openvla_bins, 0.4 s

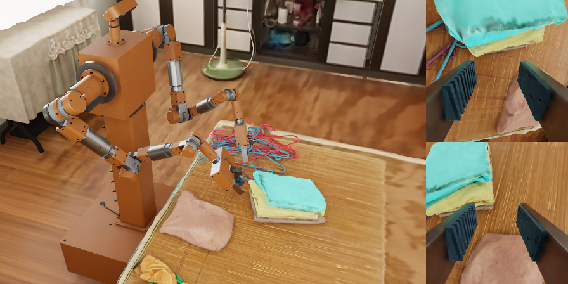R 108 178 1756, 59 67 44, -9 60 -80, 41. L 144 69 1955, 19 97 18, -10 20 -97, 42. Camera 1350, 0 -83 -56

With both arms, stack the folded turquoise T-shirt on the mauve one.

201 123 146 136 108 122 122 190 122 150 119 108 127 121
